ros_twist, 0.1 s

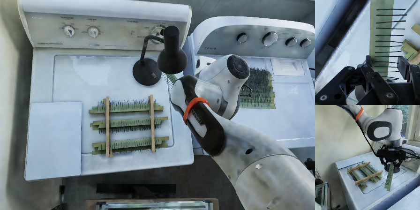R 536 -41 133, 9 7 -99, -67 74 -1, 47. Camera 278 222 875, 26 -20 -95, 2 -98 21

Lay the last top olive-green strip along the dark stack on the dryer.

twist: {linear: {x: 0.000, y: 0.000, z: 0.000}, angular: {x: 0.00, y: 0.00, z: 0.00}}
gripper: {position: 0.007}
